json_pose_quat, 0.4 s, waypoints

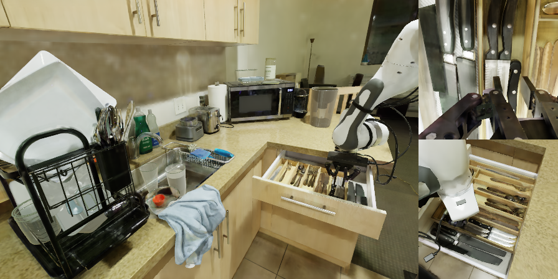R 423 -295 -60, 0 0 -100, 99 12 -1, 28. Camera 324 675 498, 63 -69 -37, -75 -66 -6
{"arm": {"position": [0.423, -0.295, -0.060], "rotation": [0.001, -0.662, -0.750, 0.003], "gripper": 0.028}}

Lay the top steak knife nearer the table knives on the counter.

{"arm": {"position": [0.425, -0.294, -0.118], "gripper": 0.033}}
